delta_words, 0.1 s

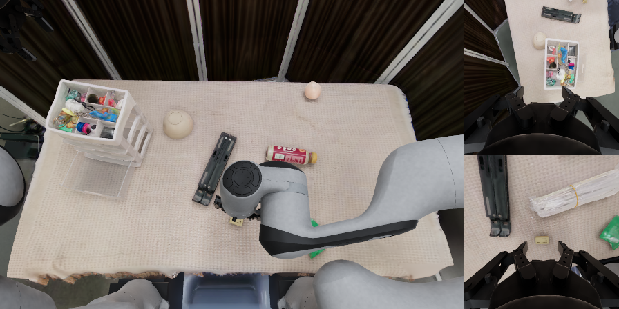R 18 760 111, 0 100 -4, 96 -1 -28, 68. L -467 465 475, 15 99 -3, -19 0 -98, 85. Camera 843, 0 93 37, 100 0 0

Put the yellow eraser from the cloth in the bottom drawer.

R right 3 down 3 near 12 ccw 1 tipleft 1 open 1 L right 0 open 1
